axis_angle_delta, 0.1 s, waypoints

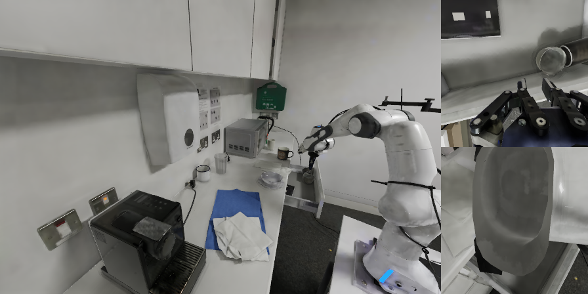R 426 -535 -3, 2 -18 -98, 11 -98 18, 32. Camera 228 782 606, 60 -71 -36, -76 -65 0

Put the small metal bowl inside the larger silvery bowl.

position: 0.9 -4.3 -3.0; rotation: 0.49 -0.25 0.83 3.3; gripper: 3.2
